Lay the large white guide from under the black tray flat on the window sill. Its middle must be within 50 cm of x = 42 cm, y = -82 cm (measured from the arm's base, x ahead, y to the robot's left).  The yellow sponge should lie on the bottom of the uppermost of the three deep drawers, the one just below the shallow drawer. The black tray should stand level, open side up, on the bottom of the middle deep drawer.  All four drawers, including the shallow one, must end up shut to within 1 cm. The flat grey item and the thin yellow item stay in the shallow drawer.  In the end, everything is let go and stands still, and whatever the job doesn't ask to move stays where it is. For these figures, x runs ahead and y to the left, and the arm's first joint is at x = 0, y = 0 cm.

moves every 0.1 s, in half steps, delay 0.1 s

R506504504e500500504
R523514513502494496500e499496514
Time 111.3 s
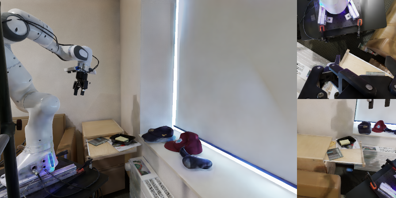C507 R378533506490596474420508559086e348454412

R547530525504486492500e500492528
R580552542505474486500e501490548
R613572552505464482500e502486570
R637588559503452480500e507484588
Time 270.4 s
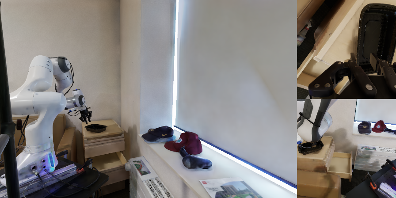C507 R350611609514594531540466585034e343483495

R504498498
R504496496
R502496494
R500496494
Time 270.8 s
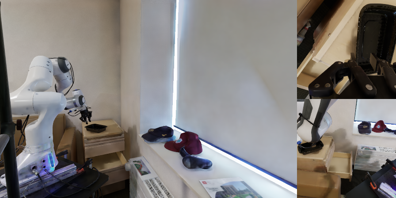C507 R350611609515594531540466585034e342483495

R500496494
R500496494
R500496494
R500498494
R500496494
R500496494
R500498494
R500498494
R500498494
R500498496
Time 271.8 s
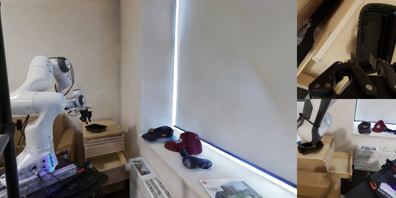C507 R351611609515594531540466585034e342483495

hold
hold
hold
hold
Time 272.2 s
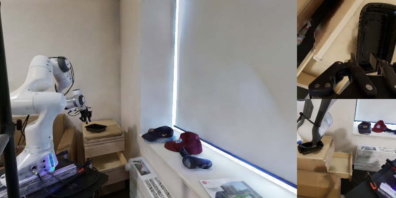C507 R351610608515594531540466585034e343483495

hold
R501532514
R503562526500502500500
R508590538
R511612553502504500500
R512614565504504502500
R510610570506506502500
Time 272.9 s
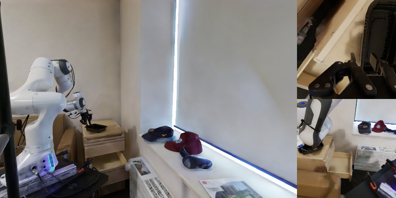C507 R352619609516595528540468586034e342488498

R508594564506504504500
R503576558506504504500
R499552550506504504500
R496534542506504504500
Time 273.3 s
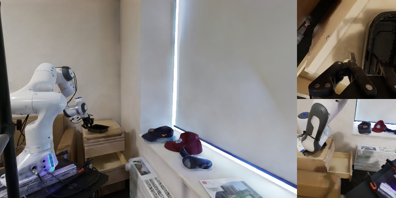C507 R354631613517595528540468586034e343498504

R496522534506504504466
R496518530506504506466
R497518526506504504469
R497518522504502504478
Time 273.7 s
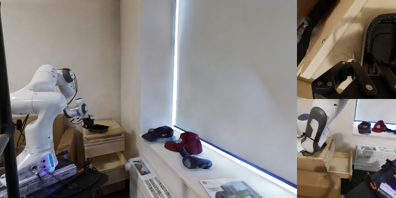C507 R353632616516594529541467585013e343500505

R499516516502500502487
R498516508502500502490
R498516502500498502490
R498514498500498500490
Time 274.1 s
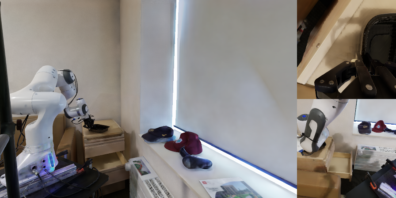C507 R353632618516594530542466584010e343502506

R501486490
R503458486
R522436467498492500490
R541414448498484500490
R577424414498468500490
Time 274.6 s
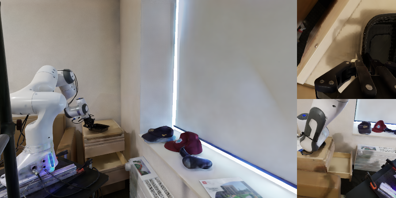C507 R354630619515594531542465584010e345500506

R604442382496454500490
R620464359496446500490
R628476347496440498490
R624478345498438498490
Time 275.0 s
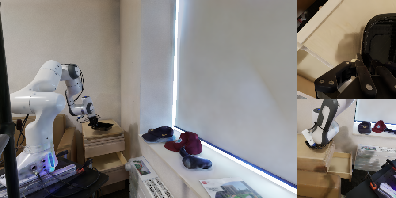C507 R370626609509594534527465590010e358491502

R616476347498436498490
R610476350498434496490
R606476354498434496490
R604480354500434496490
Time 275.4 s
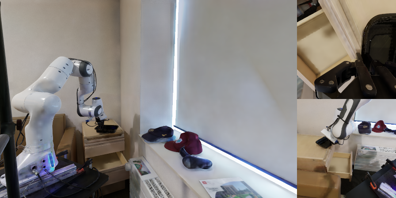C507 R391626592498594534501466594010e384484494

R602484356500434496490
R602490356498434496490
R600498356496434494490
R558504393496450496490
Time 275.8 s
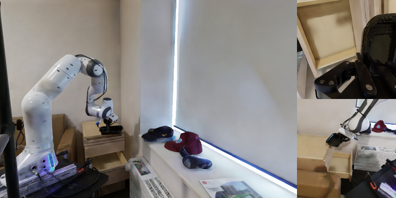C507 R411624575490593535475464590010e408482478

R516508429496466498490
R476510461494476498490
R455510476492482498490
R457508478490484499490
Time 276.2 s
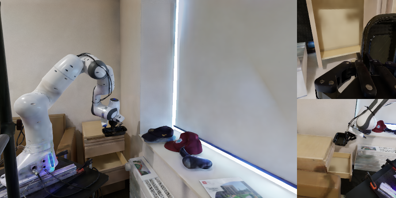C507 R420623567486593535464462585010e418483467

R469508474490486497490
R482506473492490496490
R495502476494494496490
R503498480496498496490
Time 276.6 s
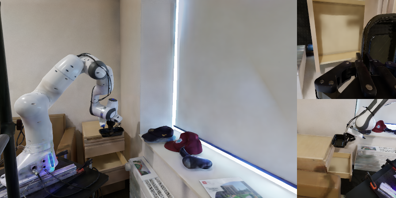C507 R415625566483593531459464584010e417483467

R509496485
R511496489
R508496494
R504498498
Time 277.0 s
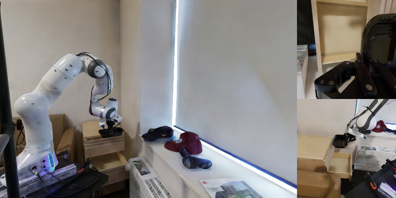C507 R415624564484594530458466584010e417482467

hold
R498502504
R498504504
R498504504
R498502504
R498502504
R498502504
R500502504
R500502504
R500502504
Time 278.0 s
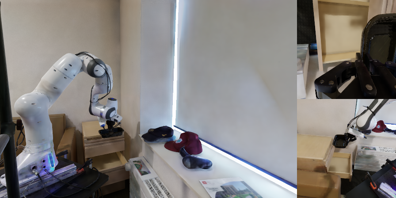C507 R416624563485594530458466584010e416481467

R500502504
R500502504
R494550496498500500490
R487596489496500498490
R479638485494500496490
R473662491496500496490
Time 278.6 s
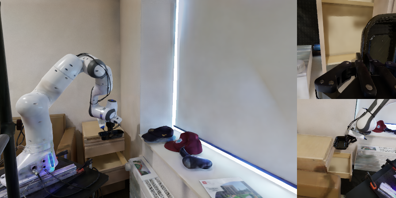C507 R415633560486596526458471586010e415485473

R474668497496500496490
R480668503496498496490
R488662509494498494490
R497658514492500492490
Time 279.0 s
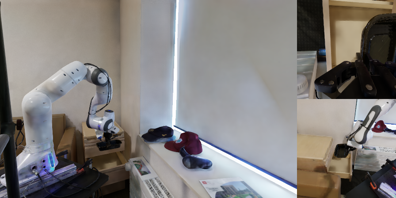C507 R411653557488597521457476587010e413497485

R501654518490500493490
R501654522489500491490
R498650528492500492490
R496650530494502494490
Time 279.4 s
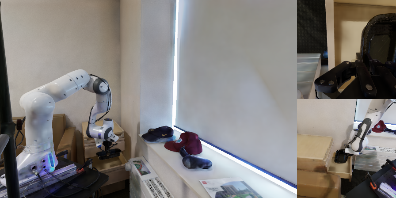C507 R411673557492599514455484588010e409512496

R488640541500502500490
R483632549506502504490
R481624555512504507490
R479618559517504511490
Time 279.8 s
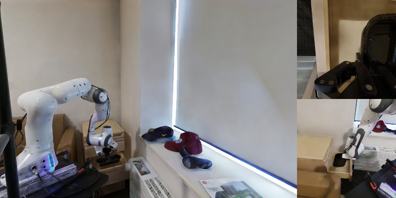C507 R408692563494599514455485588010e405531501

R475610561521502513490
R475602561527502515490
R481594555527502515490
R489588549527502515490
